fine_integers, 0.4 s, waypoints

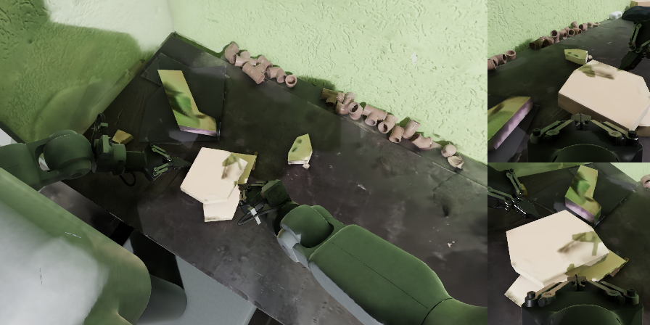R 350 -88 64, 25 63 -73, 93 -36 1, 0. L 335 54 66, 58 -63 -52, -74 -67 -2, 0. Camera 105 -247 872, 35 21 -91, 51 -86 0
35035,-8834,6448,-21390,-14696,-8538,0,33510,5381,6635,22352,-9984,12666,0

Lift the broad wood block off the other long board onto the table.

31926,1190,6319,-20447,-15247,-8332,0,29441,12649,6263,23360,-8198,13372,0
